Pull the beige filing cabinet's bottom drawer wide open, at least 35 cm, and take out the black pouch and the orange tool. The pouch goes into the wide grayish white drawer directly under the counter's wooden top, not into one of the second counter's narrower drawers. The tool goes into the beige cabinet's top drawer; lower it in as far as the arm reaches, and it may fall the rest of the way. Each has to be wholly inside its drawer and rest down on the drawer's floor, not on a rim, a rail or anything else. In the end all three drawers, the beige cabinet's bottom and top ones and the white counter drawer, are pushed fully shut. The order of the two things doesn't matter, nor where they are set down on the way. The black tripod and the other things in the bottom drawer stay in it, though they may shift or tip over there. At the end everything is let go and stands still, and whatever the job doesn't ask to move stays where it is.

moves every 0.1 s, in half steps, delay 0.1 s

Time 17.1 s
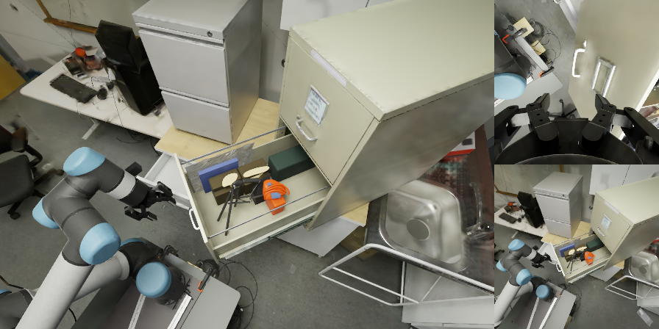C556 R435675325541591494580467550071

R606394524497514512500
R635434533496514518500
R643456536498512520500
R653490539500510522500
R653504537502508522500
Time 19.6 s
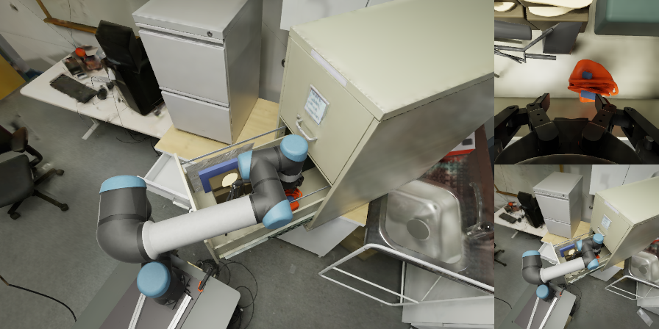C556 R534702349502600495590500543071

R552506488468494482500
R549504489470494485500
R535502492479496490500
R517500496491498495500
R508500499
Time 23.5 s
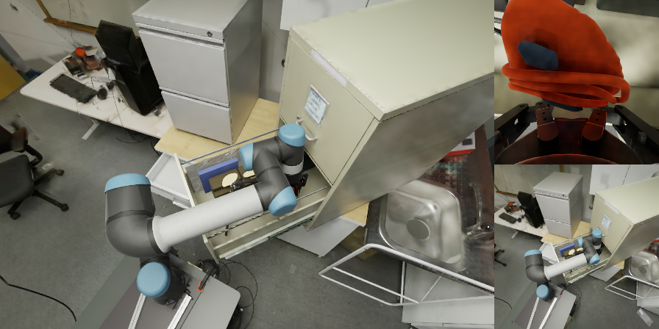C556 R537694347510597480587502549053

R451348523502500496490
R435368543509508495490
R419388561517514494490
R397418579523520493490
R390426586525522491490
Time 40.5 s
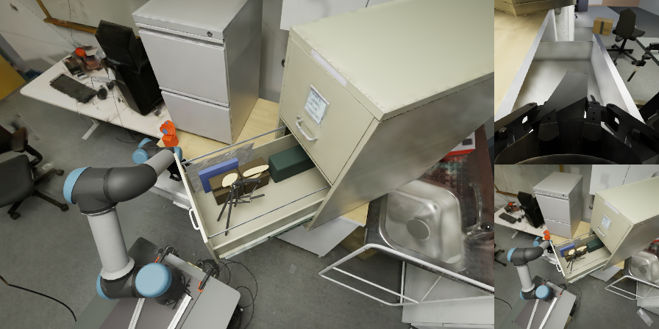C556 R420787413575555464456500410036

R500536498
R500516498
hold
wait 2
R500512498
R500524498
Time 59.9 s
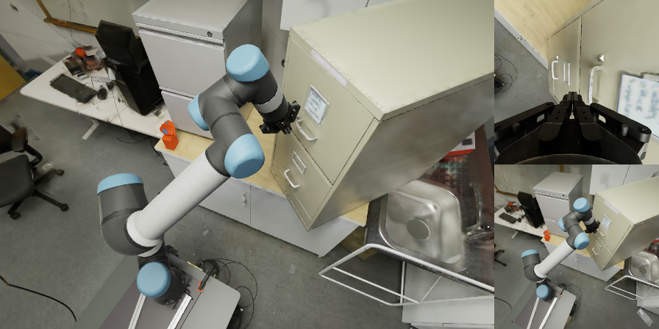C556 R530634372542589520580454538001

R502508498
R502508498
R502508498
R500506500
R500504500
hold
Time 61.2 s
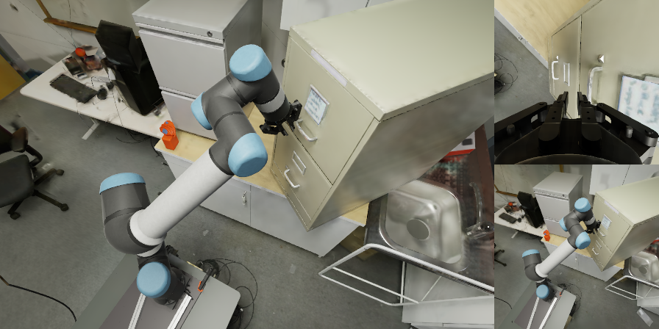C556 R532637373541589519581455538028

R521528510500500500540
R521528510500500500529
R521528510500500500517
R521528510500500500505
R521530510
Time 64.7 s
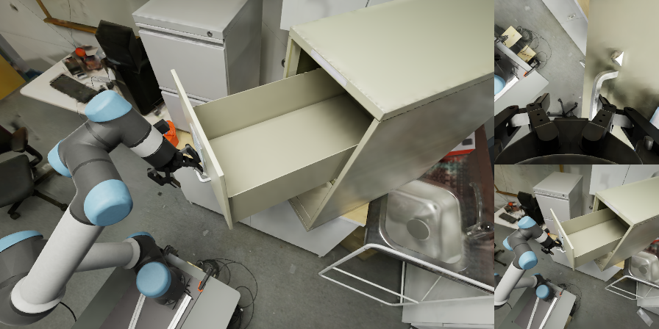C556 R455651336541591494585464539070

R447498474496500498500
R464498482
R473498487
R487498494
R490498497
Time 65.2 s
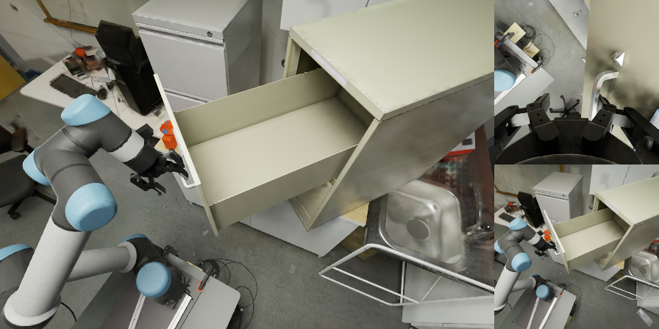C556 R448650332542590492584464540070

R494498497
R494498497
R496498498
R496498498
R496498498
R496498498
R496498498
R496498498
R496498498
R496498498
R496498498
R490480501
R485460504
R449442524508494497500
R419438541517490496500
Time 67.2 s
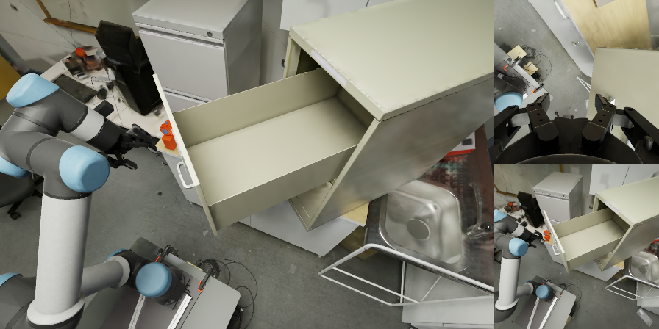C556 R422644354540591509581460543070

R432568625503508510500
R442574624499512510500
R446578623499514510500
R450582623499518510500
R450584623499520510500
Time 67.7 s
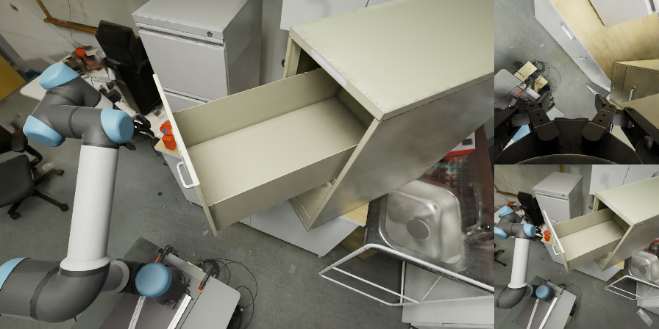C556 R408663385533594505588467533070

R452586623499522512500
R454584622501524512500
R458586622503526512500
R458586622503526512500
R460588622502526514500
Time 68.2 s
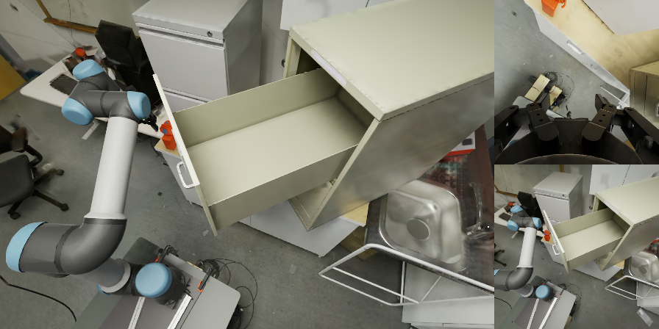C556 R399682410526597500595475517070

R460588622502528516500
R462590623502530516500
R462590623504530517500
R462590623504528517500
R462592623504530517500
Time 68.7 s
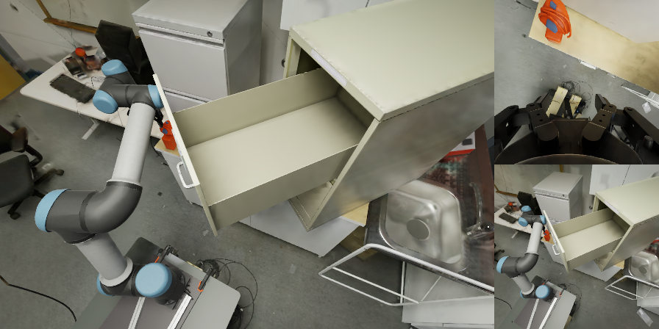C556 R390705440512599497599488492070

R464592623504530517500
R464592623506530519500
R471606597506524515500
R478616572505518511500
R490600533502510504500
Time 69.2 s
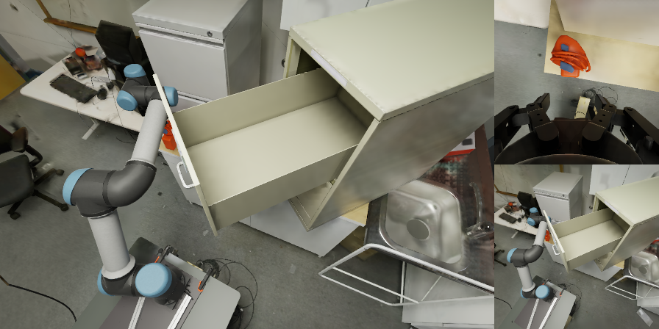C556 R384726460501600498597499474070

R494574515
R498534502
R498514502
hold
hold
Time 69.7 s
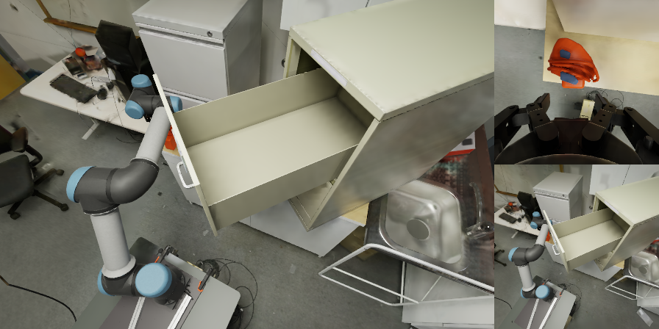C556 R384735462500600498596500473070

hold
R498516500
R498530498
R498554496
R499564494
R499570494
R498564496
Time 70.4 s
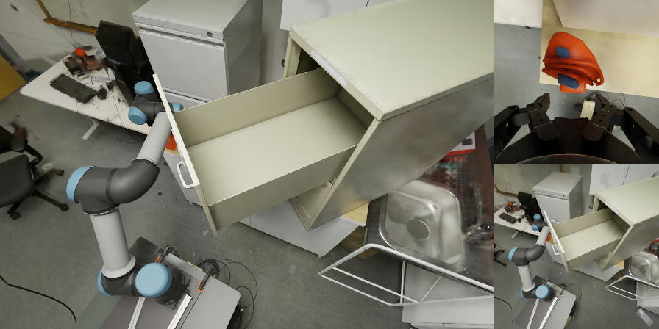C556 R384746461500600499596500472070

R498556498
R498550498
R498546498
R498544498
R498540500
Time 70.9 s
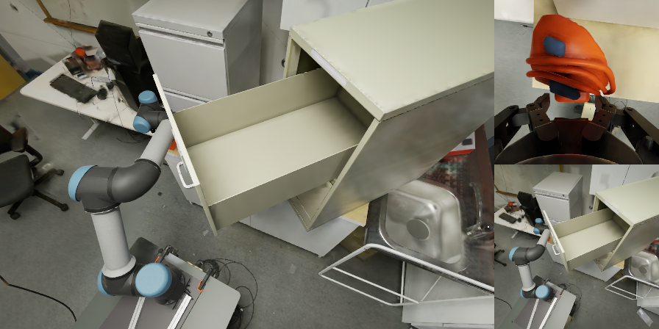C556 R384758461500600499596500472070

R498536500
R498522500
R498510498
hold
hold
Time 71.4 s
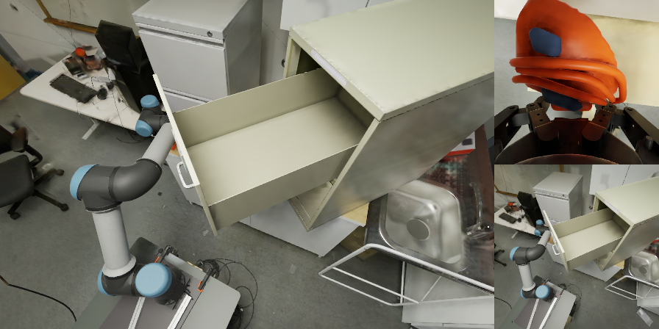C556 R384762461500600499596500473070

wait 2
R500498500500502500460
R500496500500502500460
R500496500500502500460
R500498500500500500460
R500498500500500500460
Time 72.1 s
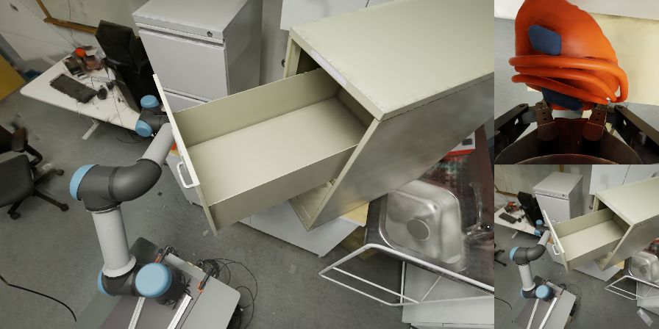C556 R384762461500600498596500472053

R500498500500500500460
R500478500
R500458502
R500408502
R500374502
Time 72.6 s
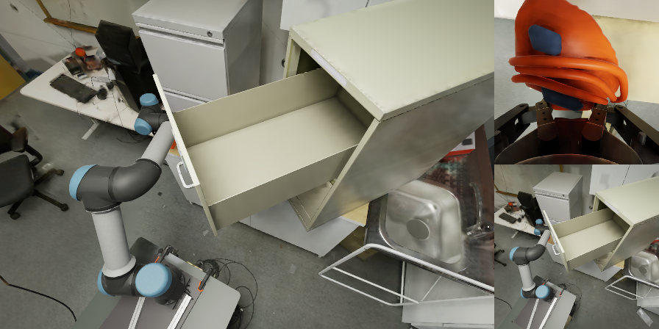C556 R384756461500600497596500472053

R507344491505498494490
R514342481505498491490
R528342465508496483490
R535346458510494479490
R540348448513494473490
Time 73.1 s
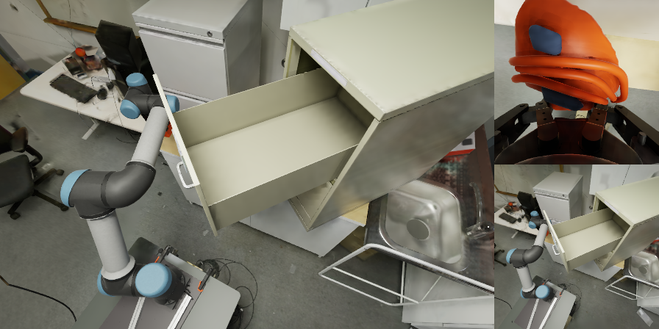C556 R388723455508600501596492474053

R540348448513494473490
R542348448513496473490
R542348448513496475490
R542348448513498475490
R542348446515498475490
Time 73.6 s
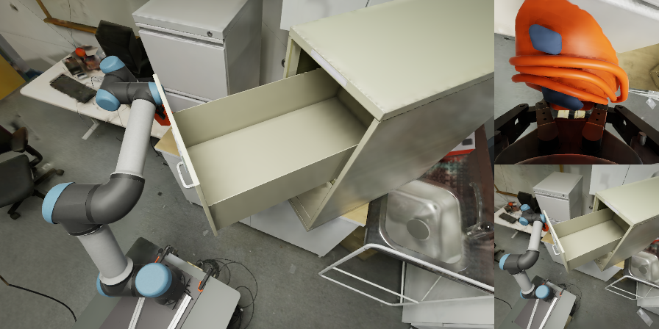C556 R397691444528596510594475476053

R544350447515498475490
R544350445517498476490
R546350445517500478490
R546352445519502478490
R550352445520504480490
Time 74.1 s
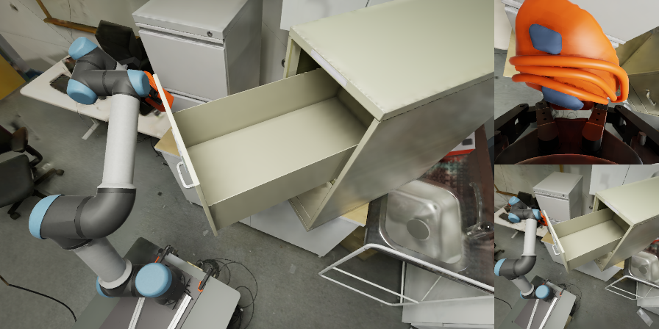C556 R407656431546586522588461472053

R555352444520504482490
R561354444522506486490
R565356445523508489490
R574362446527510493490
R581366445528512497490
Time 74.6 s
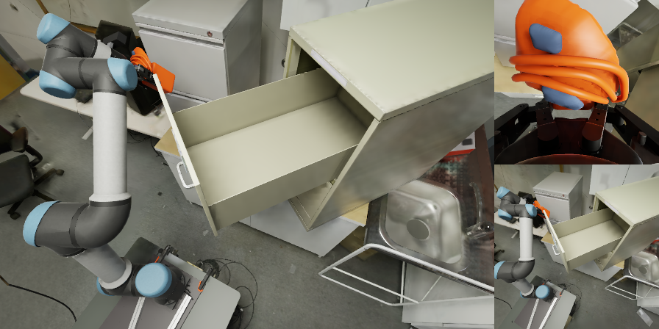C556 R419628420554578532583458462053

R592374448530514503490
R598378449534516506490
R607386446535516510490
R611394442535518512490
R618410433534520518490
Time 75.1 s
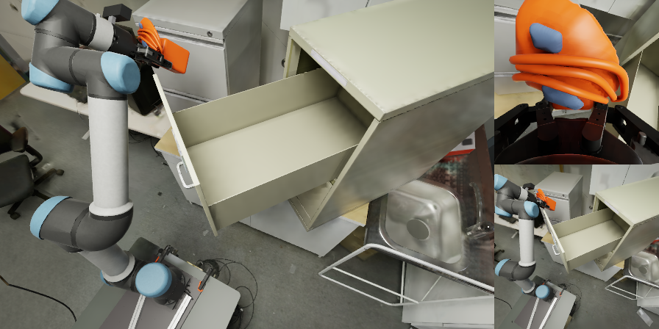C556 R441602409554572544579475444053

R623424425534524520490
R626458414529530527490
R623480405523534531490
R616518396514538538490
R609536393508540539490
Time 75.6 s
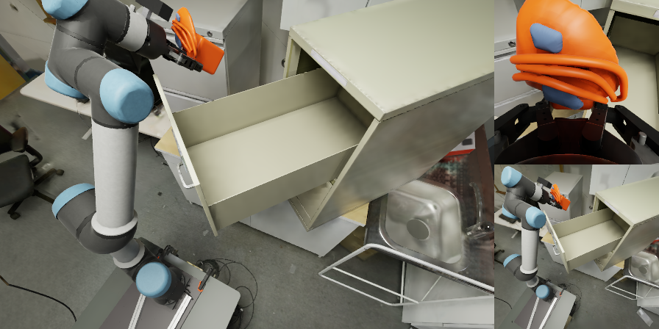C556 R471596388547576545563506423053

R593562390499542544490
R581572388495542546490
R561586384488544549490
R552590381486544549490
R532592377481544548490
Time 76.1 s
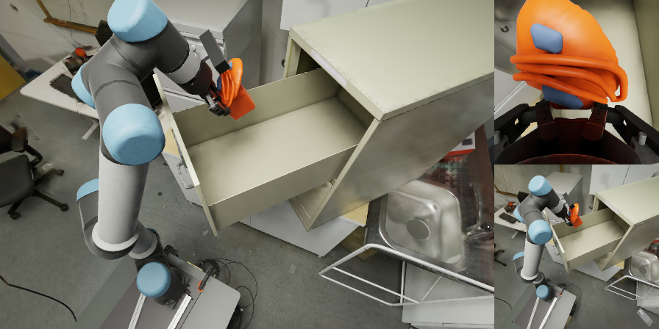C556 R485612365530591528533518407053

R522592376477542548490
R500588375473538543490
R490584376471534541490
R485562404477524530490
R488540430482518520490
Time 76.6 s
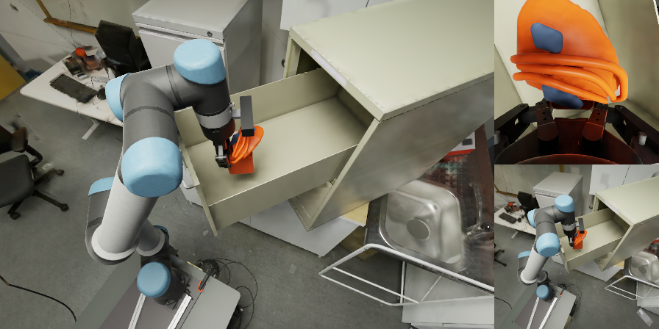C556 R485632337501600503501503400053

R493518469491508509490
R496506485496504504490
R500500498
hold
hold
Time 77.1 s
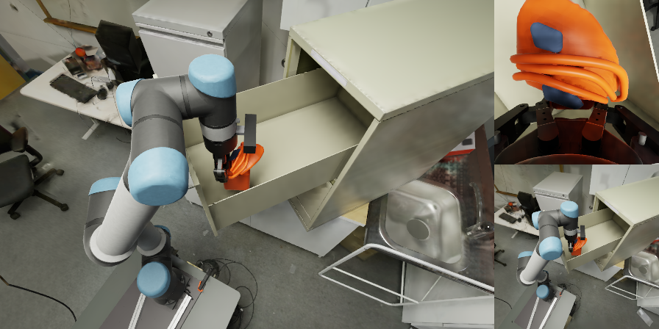C556 R485634334498600500498500400053

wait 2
R500504498
R500510498
R500520498
R500524500
R500524500
R500520500
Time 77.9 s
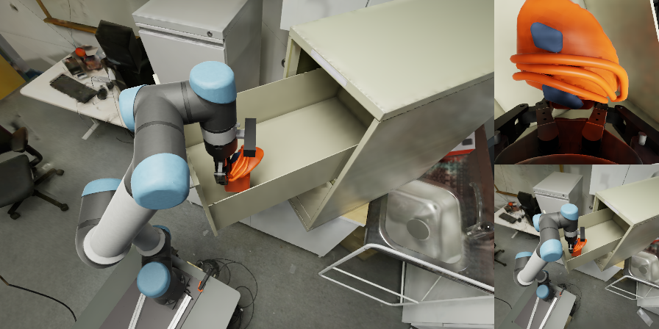C556 R485638334498600500498500400053

R500512500
R500504500
hold
hold
hold
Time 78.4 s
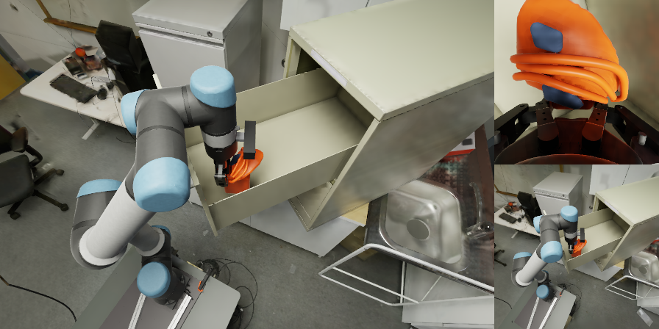C556 R485639334498600500498500400053

hold
R502502500500500500514
R502502500500500500513
R500500500500500500513
R500498500500500500507
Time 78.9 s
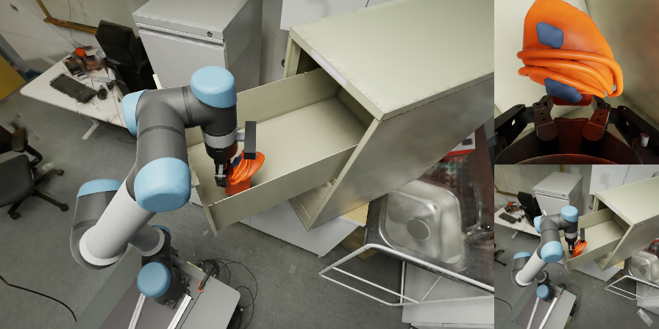C556 R485639334498600500498500400066

R494484499
R492470499
R513436506500496484500
R541414515500492466500
R553418516500490462500
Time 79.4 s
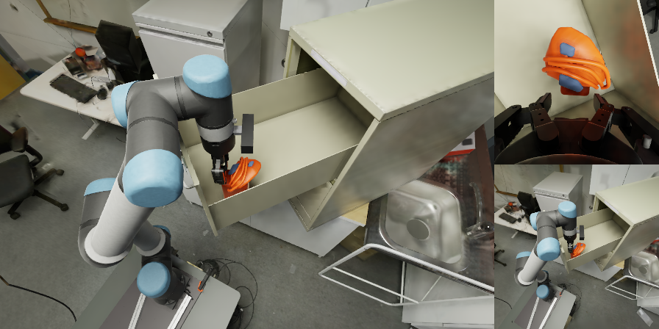C556 R487629335508600500500500400066

R545440513502492468500
R525474507500496484500
R511490505501498492500
hold
hold
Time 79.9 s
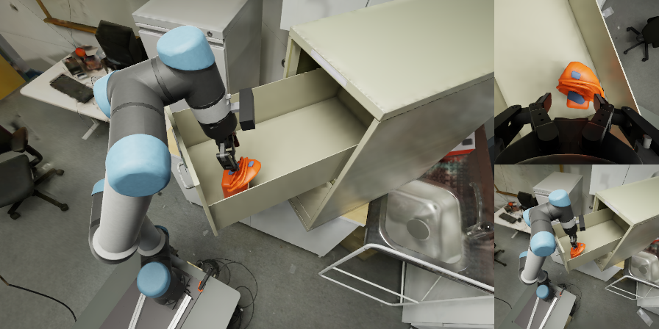C556 R493622337522598501503500400066

hold
hold
R503484508501500492460
R506466517502502482460
R506422533509504459460
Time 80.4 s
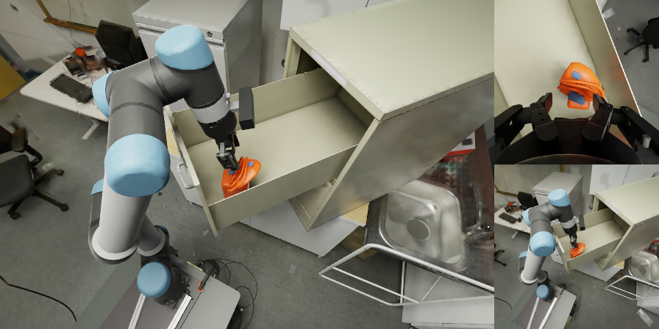C556 R493619338526597501503501400048

R505390543512508443460
R475364542517510436467
R448360532521512440479
R411372518526512449493
R394382512531512455500
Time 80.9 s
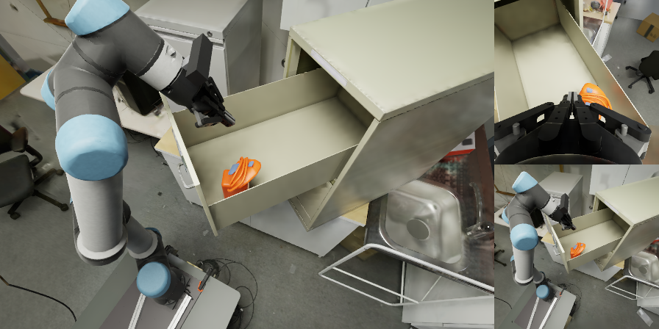C556 R487592346565575509498514401001

R373408502538512468500
R363426499543510477500
R352468495547510491499
R348500495550508502499
R363556501550512518499
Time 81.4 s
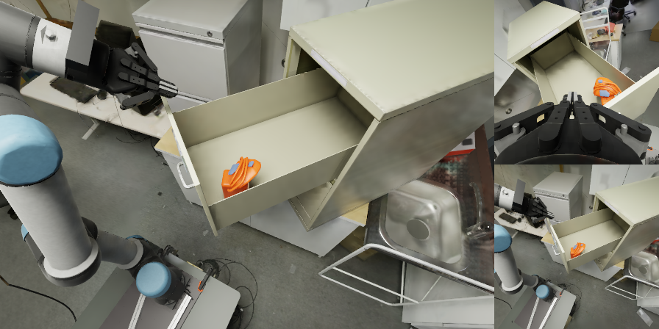C556 R452580346577558527492549413001

R383590505549514526499
R416626517545522533499
R437638521542526535499
R463650528538532534499
R473652529534534534499
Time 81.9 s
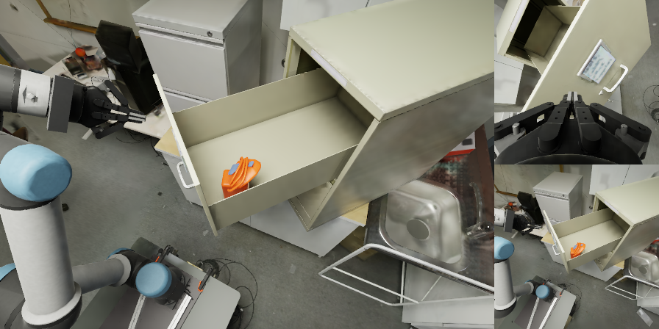C556 R436605349568565534466569436001

R486652535531538530499
R490650535531540528499
R508644539528538521499
R520636538522532519499
R540588535513518511499
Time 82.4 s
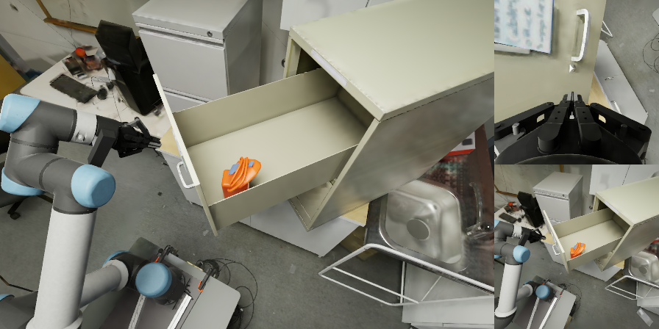C556 R436639358563571530437570466001

R549542528506508505499
R542506519
R529504513
R517502508
R517502508
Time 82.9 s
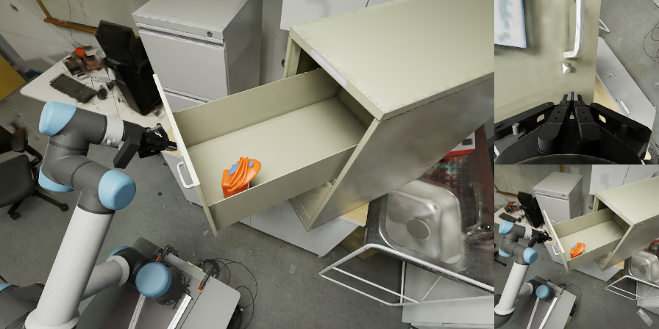C556 R444644362563572530435570470001

R517502508
R517502508
R523502511
R527502513
R538502518
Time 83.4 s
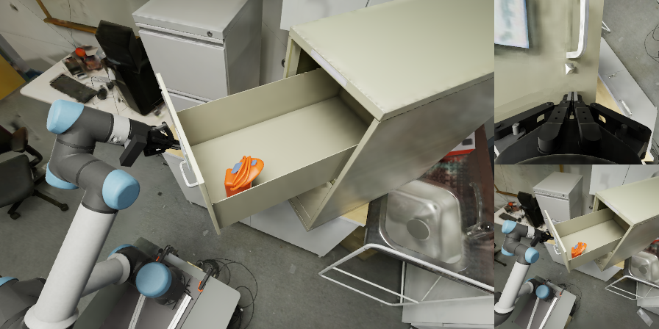C556 R448644364563572530435570470001

R544502521
R555502526
R561502529
R573502534
R580502537
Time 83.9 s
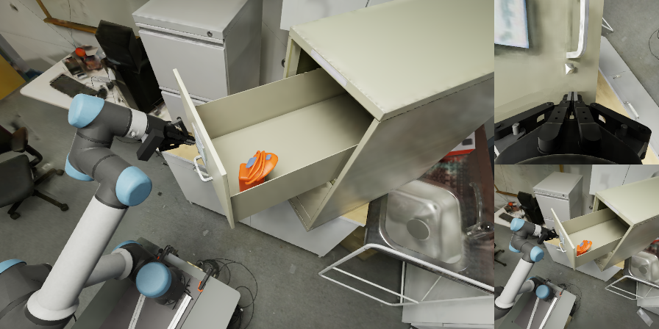C556 R459644369563572530435570470001

R592502542
R598502545
R605502548
R607502550
R611502551
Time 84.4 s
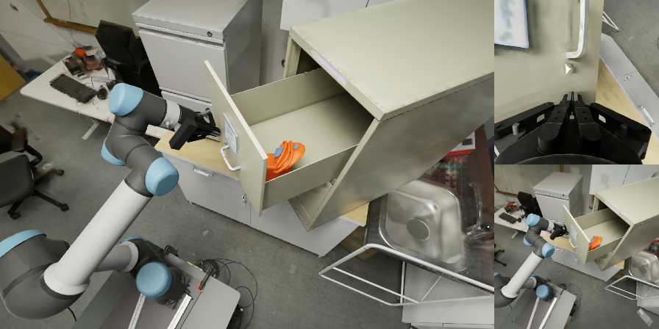C556 R483644380563572530435570470001

R611504551
R611504551
R609504550
R609504550
R611504551
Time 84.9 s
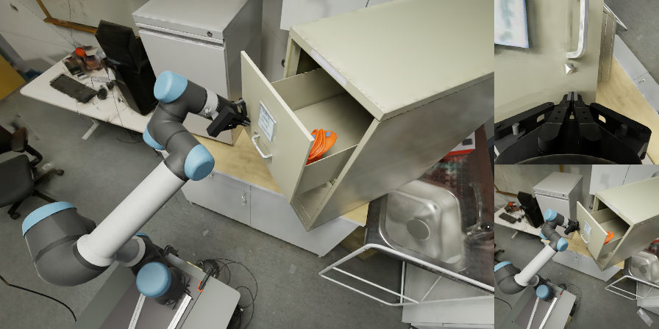C556 R506644391563572530435570470001

R609504550
R607504550
R596504543
R588504540
R569504530
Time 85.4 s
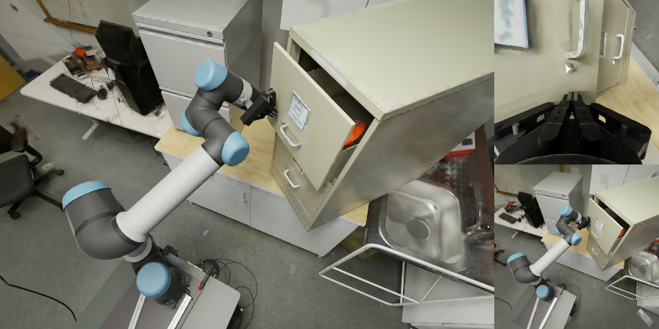C556 R527644401563572530435570470001

R559504527
R538506516
R529506511
R514504504
R510504503
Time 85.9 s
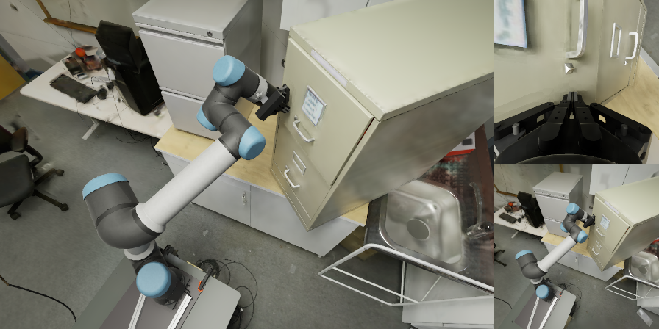C556 R534644405563572530435570470001

R506504501
R506504501
R504504500
R504504500
R504504500
R504504500
R504504500
R504504500
R504504500
R504504500
R504504500
R510504501
R516504504
R514504504
R510504501
R504504500
